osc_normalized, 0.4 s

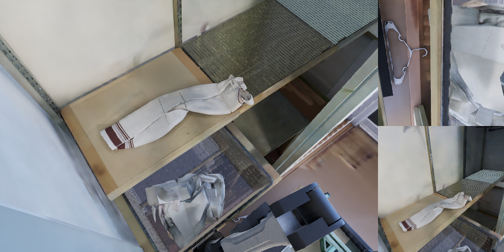R 83 130 -38, 27 -2 -96, 96 -2 27, 0. Camera 76 256 920, 37 -28 -89, -60 -80 0

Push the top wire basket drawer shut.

[-0.001, 0.001, -0.003, -0.004, 0.002, 0.002, 1.00]
